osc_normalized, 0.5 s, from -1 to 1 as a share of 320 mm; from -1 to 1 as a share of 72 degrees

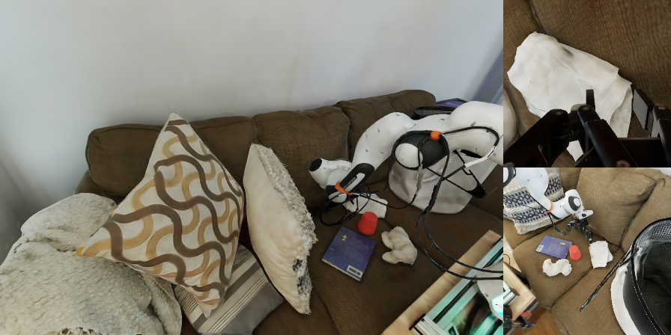R 574 -194 44, -25 -62 -74, 42 62 -66, 42. Camera 85 724 881, 68 -45 -58, -52 -85 6

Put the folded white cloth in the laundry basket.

[0.001, 0.000, -0.001, 0.003, 0.001, 0.000, 0.95]
